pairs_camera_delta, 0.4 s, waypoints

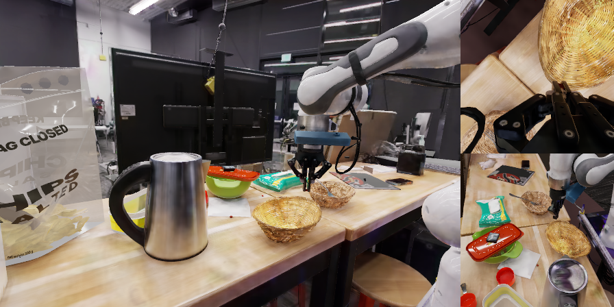R 235 103 712, -3 98 17, -99 -6 15, 8. Camera 323, 4 -98 -17

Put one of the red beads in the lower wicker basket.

position x=-72 y=+19 z=-81 rotation rx=+0.0 ry=-0.2 rz=+0.5 grip=-7
